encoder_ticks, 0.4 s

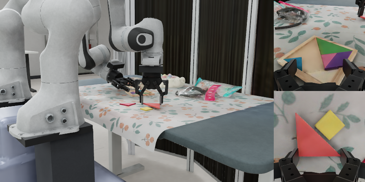R joints 15 14 -10 -155 11 167 86, 400 -228 22, 0 0 -100, -70 71 0, 67. L joints -13 40 14 -124 -101 107 116, 528 54 22, 21 -90 -37, -97 -23 0, 77. Camera -347 -1045 280, 62 76 -19, 77 -63 0
2218,2202,1940,290,2169,3953,3023,67,1895,2507,2202,637,895,3266,3365,77

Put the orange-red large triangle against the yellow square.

2213,2213,1948,292,2182,3961,3013,57,1891,2520,2203,642,894,3280,3369,77
